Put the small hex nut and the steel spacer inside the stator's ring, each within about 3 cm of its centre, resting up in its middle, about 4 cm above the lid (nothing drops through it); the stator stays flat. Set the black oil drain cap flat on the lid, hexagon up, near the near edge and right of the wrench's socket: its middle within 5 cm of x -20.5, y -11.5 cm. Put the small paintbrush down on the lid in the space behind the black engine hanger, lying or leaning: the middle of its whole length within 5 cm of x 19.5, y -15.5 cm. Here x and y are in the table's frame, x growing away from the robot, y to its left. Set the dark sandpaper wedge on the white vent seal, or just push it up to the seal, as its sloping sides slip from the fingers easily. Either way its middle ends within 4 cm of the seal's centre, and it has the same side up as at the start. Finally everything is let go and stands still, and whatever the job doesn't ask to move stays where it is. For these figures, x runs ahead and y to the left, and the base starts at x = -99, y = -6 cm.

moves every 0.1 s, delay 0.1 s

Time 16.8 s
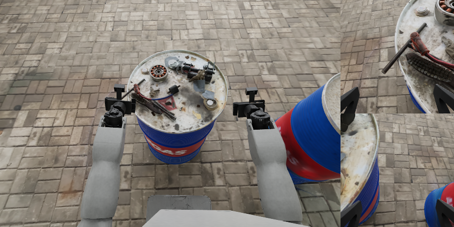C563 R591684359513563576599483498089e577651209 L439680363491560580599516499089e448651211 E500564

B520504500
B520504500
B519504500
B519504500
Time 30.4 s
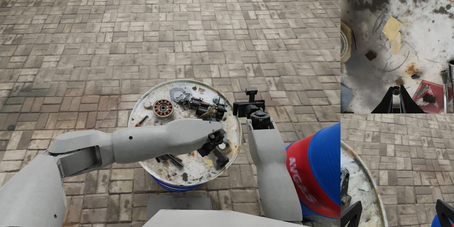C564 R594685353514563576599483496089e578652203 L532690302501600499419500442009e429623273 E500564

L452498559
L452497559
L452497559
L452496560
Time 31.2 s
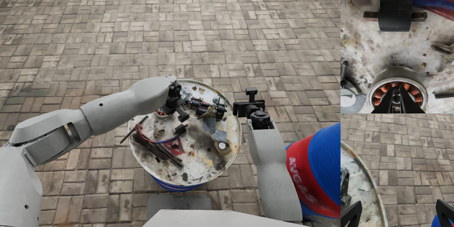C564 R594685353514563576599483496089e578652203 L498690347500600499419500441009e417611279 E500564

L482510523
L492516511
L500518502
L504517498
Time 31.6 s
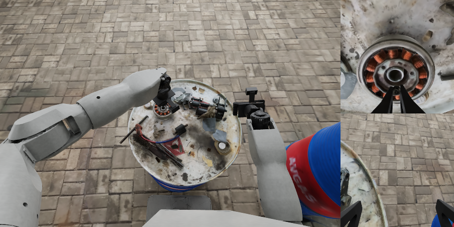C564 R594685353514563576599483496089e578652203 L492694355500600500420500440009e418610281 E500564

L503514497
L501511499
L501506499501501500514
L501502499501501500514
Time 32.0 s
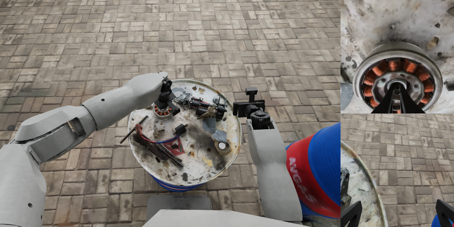C564 R594685353514563576599483496089e578652203 L493698354500600500420500440010e420612280 E500564

L500501499500500500511
hold
hold
hold
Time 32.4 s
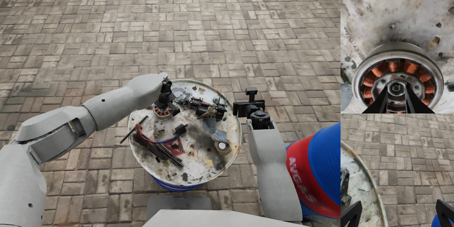C564 R594685353514563576599483496089e578652203 L493699354500600500420500441021e420612280 E500564

hold
hold
L501498500
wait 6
L500487499
L500476499
L507476486500500500506
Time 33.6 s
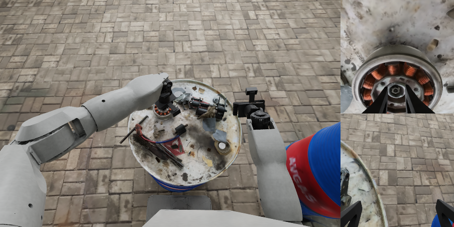C564 R594685353514563576599483496089e578652203 L494697352500600499419500442021e419612280 E500564

L510480477501500500506
R500498500 L517490459500500500515
L522500446499499500512
L519506448498491501513
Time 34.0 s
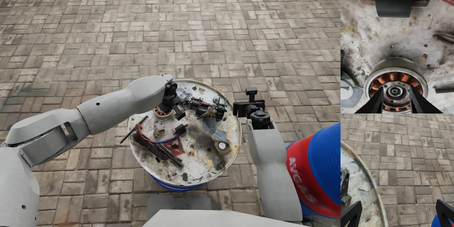C564 R594685353514563576599483496089e578652203 L501691340501600501420501440036e415613277 E500564

L514506458497484502508
L513504465497476502511
L515502466497471502508
L519504462496468502505
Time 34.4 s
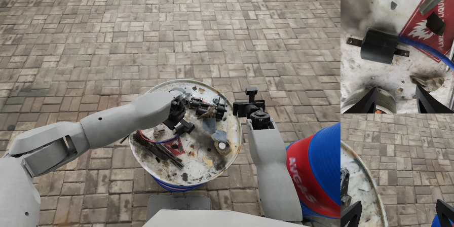C564 R594685353514563576599483496089e578652203 L505693325497600497445496417050e416619271 E500564

L520507459494467502500
L518510460494470501500
L517510461495473500500
L513514469497481500500e522539450
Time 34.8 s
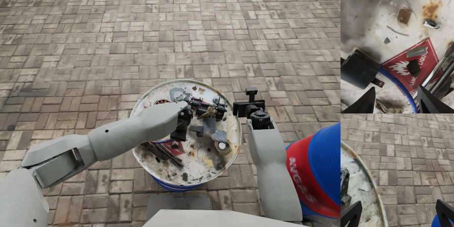C564 R594685353514563576599483496089e578652203 L511696311498599490483490402051e420627262 E500564

L511520471497485499500e529543441
L509525473497489499500e526535449
L507528476497493499500e522527459
L504521482497496500500e515516474
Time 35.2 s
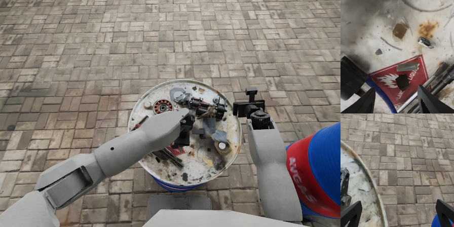C564 R594685353514563576599483496089e578652203 L513702306500600490496490401051e425636250 E500564

L502510488497499500500
L501498500
L499494506
L499496503
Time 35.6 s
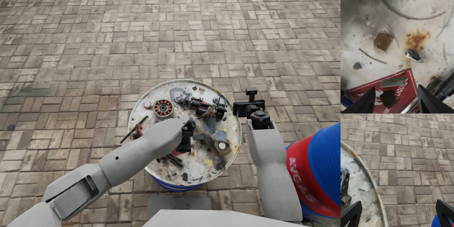C564 R594685353514563576599483496089e578652203 L514705303500599487497487401051e428640245 E500564

L499497502
L500497502
L500497501
L500498500
L499498500
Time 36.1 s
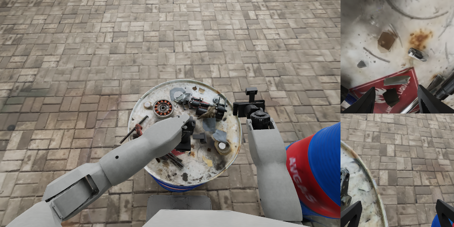C564 R594685353514563576599483496089e578652203 L514705303500599487497487401051e428640245 E500564

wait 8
L500501499
L499503499
L499504498
L499504497
L500504497e508505489
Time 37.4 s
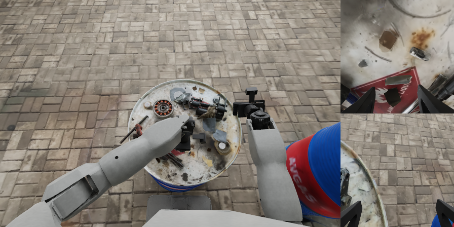C564 R594685353514563576599483496089e578652203 L514706304500599488496488401051e428640244 E500564

L500503498e509506488
L502503495
L504502492
L502501496
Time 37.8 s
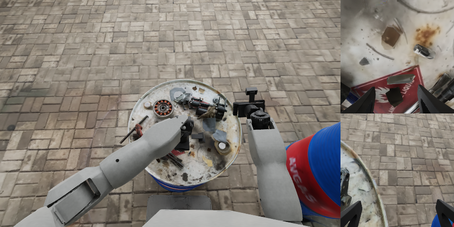C564 R594685353514563576599483496089e578652203 L513707304500599488497488401051e430642242 E500564

L501500498
hold
hold
hold
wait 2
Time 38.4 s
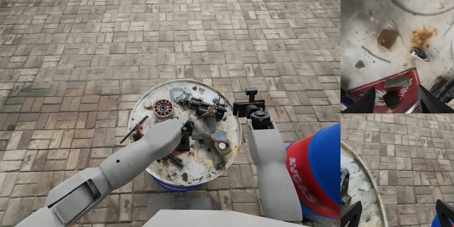C564 R594685353514563576599483496089e578652203 L513707303500599488497488401051e430642242 E500564

hold
L500498500
L500498500
hold
L500500499
L501501499
L501502499
L501503499
L501503500e509504490
L501503499e510505488
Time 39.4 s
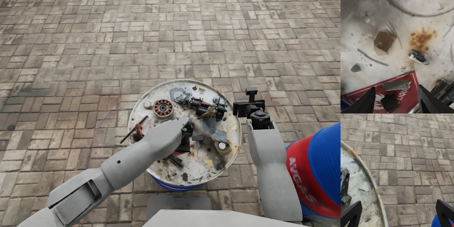C564 R594685353514563576599483496089e578652203 L513708303500599488497488401051e431643240 E500564

L502503497
L502502495
L500501499
Le507502493
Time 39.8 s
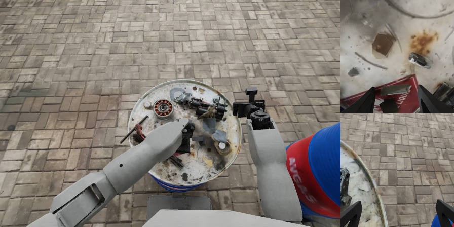C564 R594685353514563576599483496089e578652203 L514710302500599488497488401051e433644238 E500564

L500500500500500500495e506502493
L502500498500500500495
L501499498500500500495
L501499498499500500495
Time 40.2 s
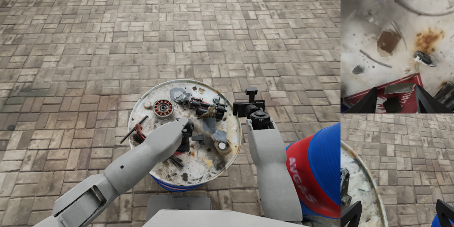C564 R594685353514563576599483496089e578652203 L513710304500599489497489401046e434645236 E500564

L501499498499500500495
L501499498499500500495
L500498499500500500495
L500498499500500500495
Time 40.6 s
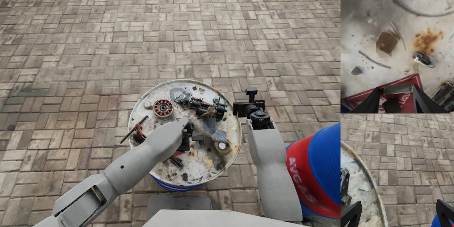C564 R594685353514563576599483496089e578652203 L513710303500599488497488401038e435645236 E500564

L500498499500500500495
L500498500500500500495
L500498501500500500495
L499498501500500500495
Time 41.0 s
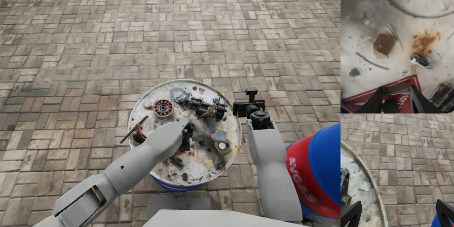C564 R594685353514563576599483496089e578652203 L514710303500599488497488401033e435645236 E500564

L499498501500500500495
L499498501500500500495
R499498500 L500498501500500500509
L500498501
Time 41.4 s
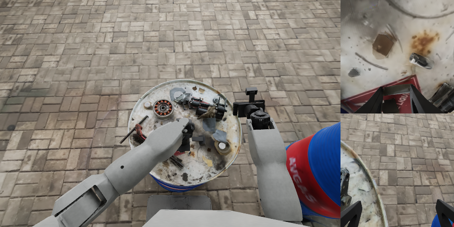C564 R594685353514563576599483496089e578652203 L514710302500599488497488401032e435645236 E500564

L499498501
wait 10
L500496500
L500493500
L498484503
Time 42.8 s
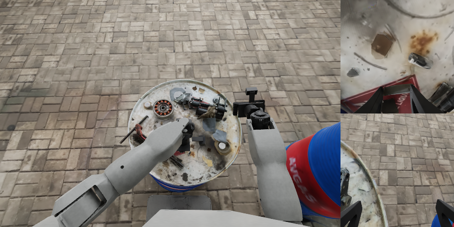C564 R594685353514563576599483496089e578652203 L514710302500599486497486401032e434645237 E500564

L496476507e495496503
L486472519e491493507
L477474527503502500500
L467482531502504500500
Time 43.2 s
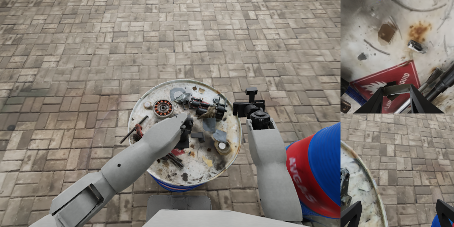C564 R594685353514563576599483496089e578652203 L510702306500599486495486401032e431643239 E500564

L461488533502504500500
L461493532501505501500
L461496531501506501500
L462496532501506501500e478481520
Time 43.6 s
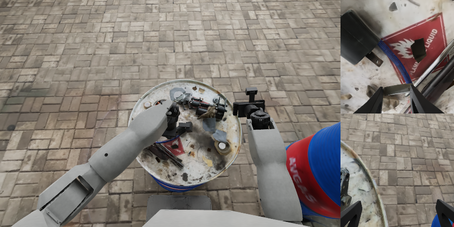C564 R594685353514563576599483496089e578652203 L495699318499599487487487402032e425639245 E500564

L462496531501506501500e476479522
L458493536502506501500
L459493538502506501500
L463494535501505500500
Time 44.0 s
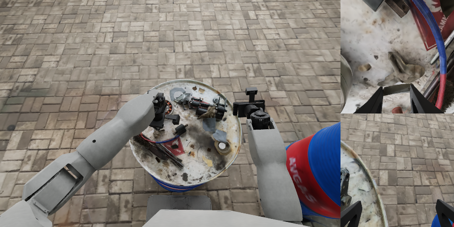C564 R594685353514563576599483496089e578652203 L481699331498599487479487403032e418633252 E500564

L465494534501504500500e486479522
L471496538e492479527
L472495547
L480496551
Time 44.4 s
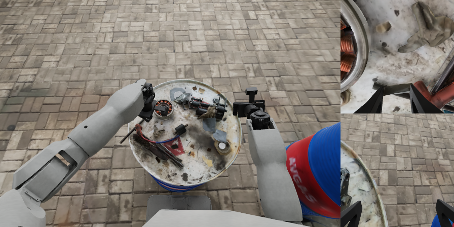C564 R594685353514563576599483496089e578652203 L468700345496599486475486404032e417627260 E500564

L494499547
L507504539
L513507534e528489530
L512508524e522490523
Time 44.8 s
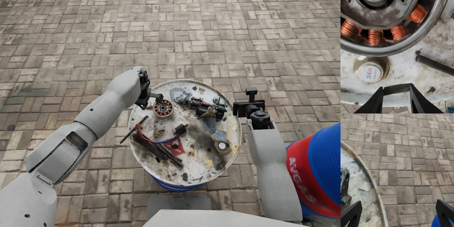C564 R594685353514563576599483496089e578652203 L467702360497599487476487404032e425624270 E500564

L508506518
L504506511
L501508505
L501503502501501500514
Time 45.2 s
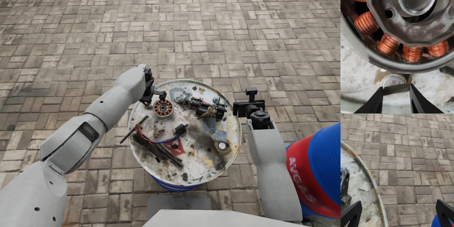C564 R594685353514563576599483496089e578652203 L469706365497599487476487404032e431622275 E500564

L501500501501501500514
L502498501501501500509
L502497501
L502497501
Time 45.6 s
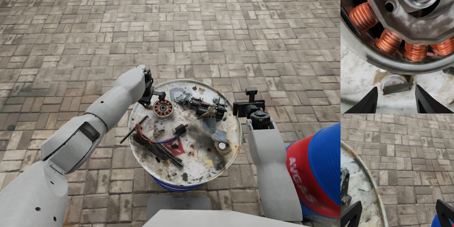C564 R594685353514563576599483496089e578652203 L468707365497599487476487404045e431622275 E500564

L502498500
L501498501
hold
hold
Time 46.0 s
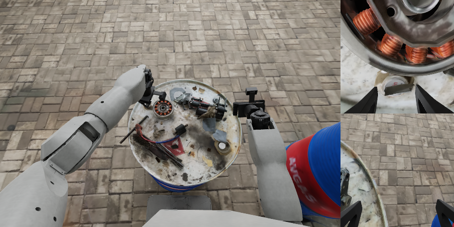C564 R594685353514563576599483496089e581651203 L469706365497599488475488404045e430622275 E500564

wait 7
R497495502499489500500 L499487501
R494492504497478500500 L499477502
R492488511491469496490e581480525 L487469495501500500508
R489483518486463493490e593470548 L474467489503499499508
R478480525478460489483e594458577 L454468477504499499516
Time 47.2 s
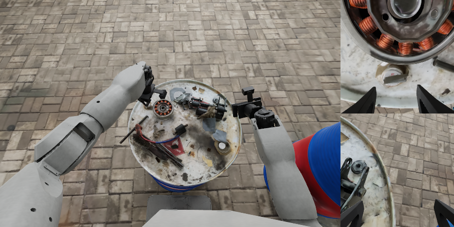C564 R589684354493569572596484524079e595648208 L468695364498600491472491404052e423621272 E500564

R470481528470458485488e591444603 L442474466504498500513
R470481531463459479482e563440621 L437476458505499500512e428478453
R472480533457460473488e506455629 L436475455505499499507e427472449
R469480537451463467482e478451644 L440473460505499499500e434470453
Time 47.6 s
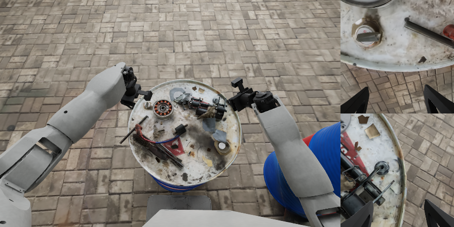C564 R578682360479582554581484556054e608642224 L450689355500600496473496404069e403617261 E500564

R462479540445466461488e464438661 L442473462504499500500e441470456
R454481544442472457494e440428671 L457481472e458477468
R449481549439477452500e416412680 L473490482e476484481
R455489547442485453500e403411670 L490496492
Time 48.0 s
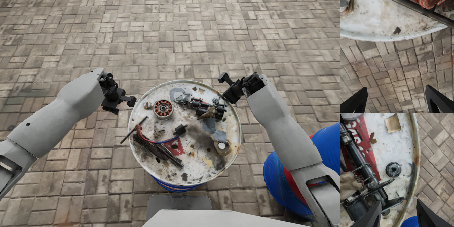C563 R571685368482594530564488576042e607636247 L435681347499600500476500403069e392610251 E500564

R460496545445492454500e390409660 L504499498
R473505538452496457500e393418638 L505499499
R484514530458499461500e398428616 L503499499
R493521522465500466500e405437595 L502499499
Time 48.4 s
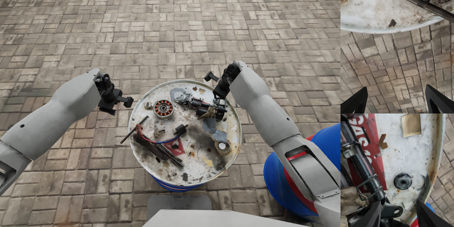C563 R564693373496600506558498582042e595630266 L436681347499600500476500403069e390609250 E500564

R499527514472500471500e413447575 L502499499
R502526508479500477500e426457556 L502499499
R502524501485500484500e441467538 Le497494502
R499515498490499490500e459477524 Le497494502
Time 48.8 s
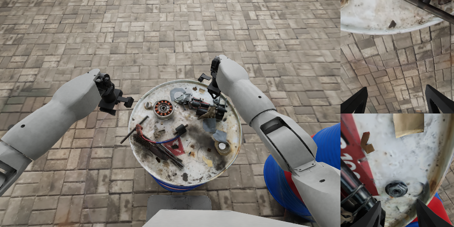C563 R566701377517598486558501581042e580621280 L437682346500600499476499403069e390609250 E500564

R494507497495499496500e478488511 L498496502
R494500499 L496493505
R501498501 L498497501
R504498500
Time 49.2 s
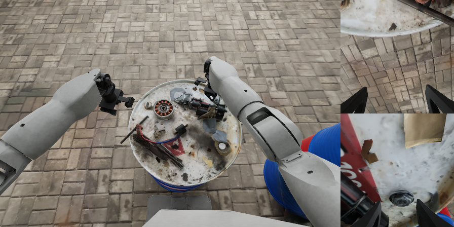C563 R564704375521596482557504582042e572617285 L437681347500600500476500403069e390609250 E500564

R503498500
R502498500
L500498501
L500498501
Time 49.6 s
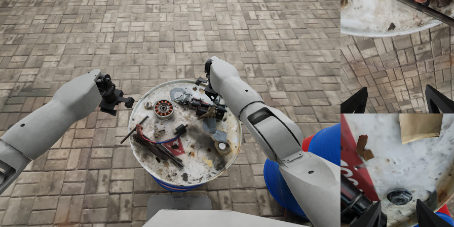C563 R564704376521596482557503582042e572618284 L437681347500600500476500403069e390609250 E500564

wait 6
R502500499
R504502497
R505502497
R505504496
R503504497
R502503498
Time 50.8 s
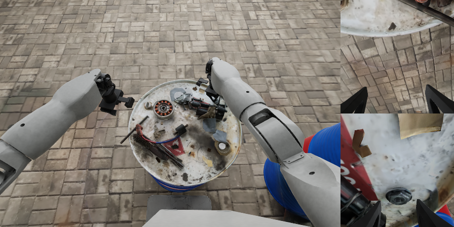C563 R566705375521596482558503582042e573618284 L437681347500600500476500403069e390609251 E500564

hold
R500501499e491499499
Re491499499
R495502497
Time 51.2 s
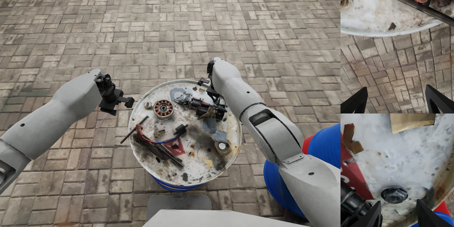C563 R569705376521596482558502581042e572618284 L437681347500600500476500403069e390609251 E500564

R493502497
R496500498
hold
hold
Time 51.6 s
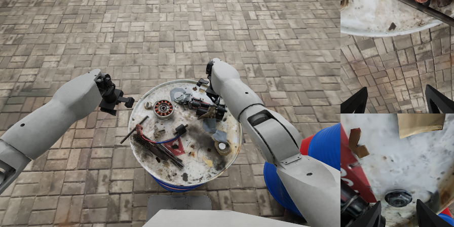C563 R566706375521596482558503582042e571619283 L437681347500600500476500403069e390609251 E500564

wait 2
R500498501
hold
R499497501
R499498500
R500498500
hold
R500500500
R499501499
R498502498
R499503498
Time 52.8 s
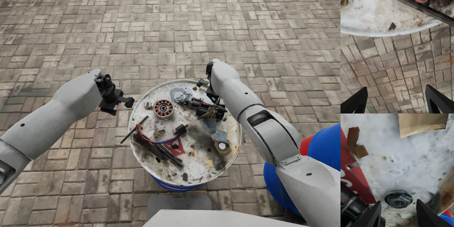C563 R566706375521596482558503582042e571619283 L437681347500600500476500403069e390609251 E500564

R500504498
R500504498
R500503498
hold
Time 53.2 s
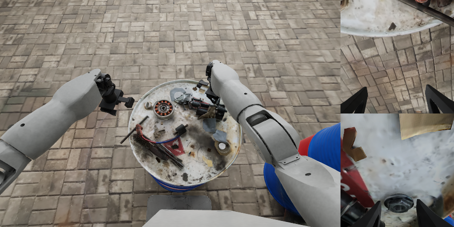C563 R567708374521596482558503582042e570619283 L437681347500600500476500403069e390609251 E500564

R500500499e492498500
Re492498500
R496502497499500501460
R496502497499500500460
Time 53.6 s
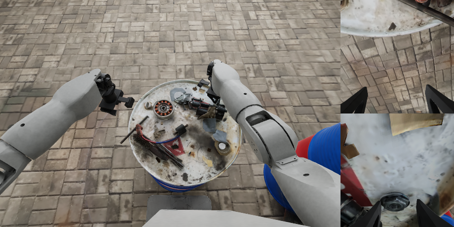C563 R567708374521596482558503581031e568619283 L437681347500600500476500403069e390609251 E500564

R500500500500500500469 B500500500
R500500500500500500470
R499499499500500500470
hold
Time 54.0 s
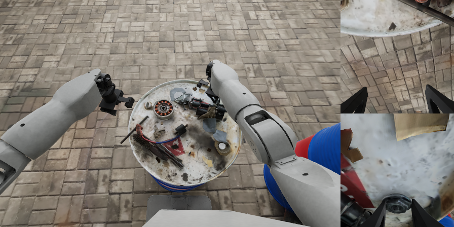C563 R567708375521596482558502582030e568618284 L437681347500600500476500403069e390609251 E500564

R498497500
R497497500
R495494501
R494492502
R493490504
R493488505
R491484507 L500498500
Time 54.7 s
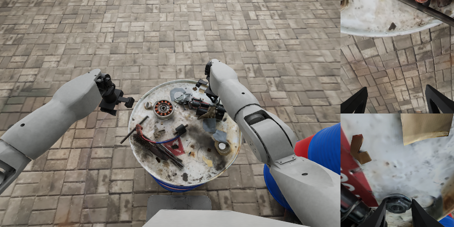C563 R565706375521596481558503581030e567618284 L437681347500600500476500403069e390609251 E500564

R489482508
R492487506
R496493503
R500497501
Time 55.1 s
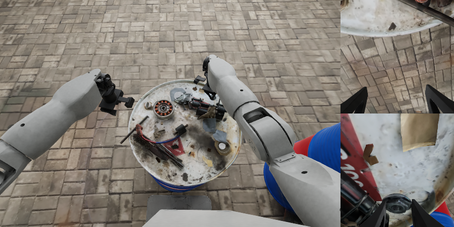C563 R562702377521596482558503582030e566617285 L437681347500600500476500403069e390609251 E500564

Re495498500
hold
R497499498
R497500498
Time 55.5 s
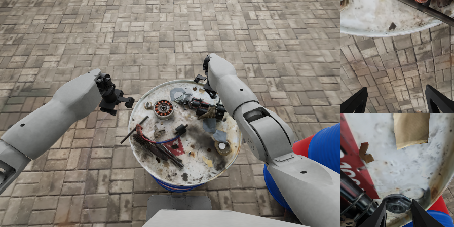C563 R562701377521596482558503582030e566617285 L437681347500600500476500403069e390609251 E500564

hold
R502498501
R501497501
R501498500
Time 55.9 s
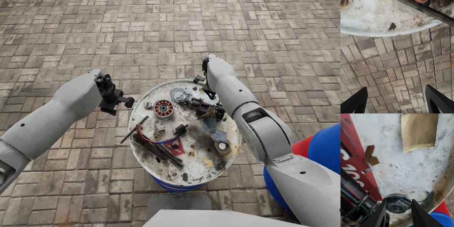C563 R562702377521596482558503582030e566617284 L437681347500600500476500403069e390609251 E500564

hold
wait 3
R500481500
R499464500
R503459503
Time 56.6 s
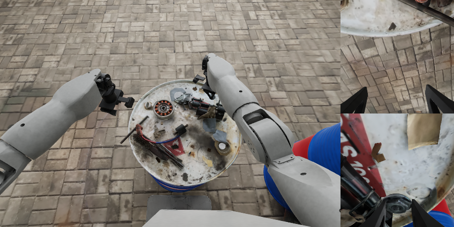C563 R559696376520596480557505582030e568619283 L437681347500600500476500403069e390609251 E500564

R508461504501499499490
R506472498501491499490
R503482493501483500490e534505491
R497491476500478500490e559503488
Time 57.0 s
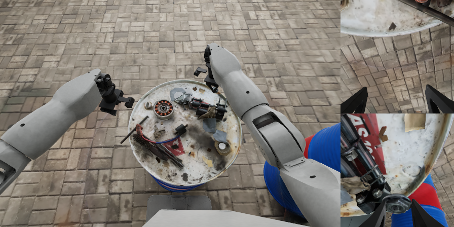C563 R559683376522597486547502588030e579621281 L437681347500600500476500403069e390609251 E500564

R499496463499476499490
R504495457501474498490e564505476
R501496451501472499490e557509469
R495501446500472500490e547510467
